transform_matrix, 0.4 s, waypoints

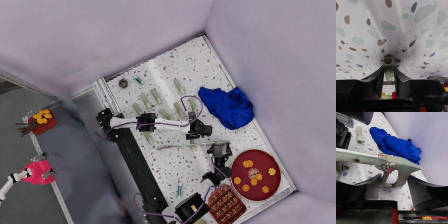R 496 -150 103, 59 79 -15, 77 -50 41, 71. L 381 -31 19, 1 1 -100, 91 -41 1, 25. Camera 219 -13 1434, 9 13 -99, 84 -54 0
right matrix: -0.246 0.765 0.595 0.496 0.360 -0.498 0.789 -0.150 0.900 0.408 -0.153 0.103; gripper: 0.071
left matrix: 0.410 0.912 0.011 0.381 0.912 -0.410 0.010 -0.031 0.014 0.006 -1.000 0.019; gripper: 0.025

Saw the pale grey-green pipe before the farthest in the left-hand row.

right matrix: -0.245 0.763 0.598 0.560 0.384 -0.490 0.782 -0.187 0.890 0.421 -0.173 0.102; gripper: 0.030
left matrix: 0.414 0.910 0.013 0.381 0.910 -0.414 0.002 -0.034 0.007 0.011 -1.000 0.015; gripper: 0.000
